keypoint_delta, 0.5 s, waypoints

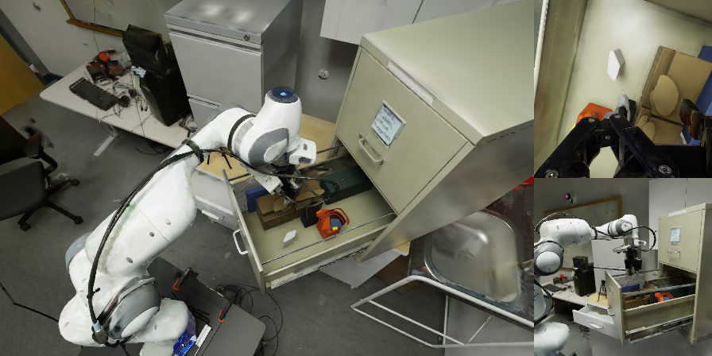R 46 686 416, 4 99 -10, -61 11 78, 51. Camera 1098, 0 82 57, 100 0 0

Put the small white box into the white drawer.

R566600434451507510482492519
